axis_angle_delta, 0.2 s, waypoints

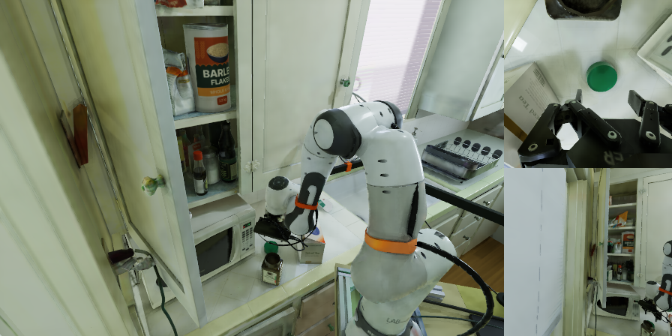R 343 -356 96, 4 -21 -98, 99 -11 7, 71. Camera 234 466 940, 21 -83 -51, -97 -24 0

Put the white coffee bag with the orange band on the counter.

position: -3.6 4.1 8.6; rotation: -0.96 0.19 -0.19 9.7; gripper: 7.1
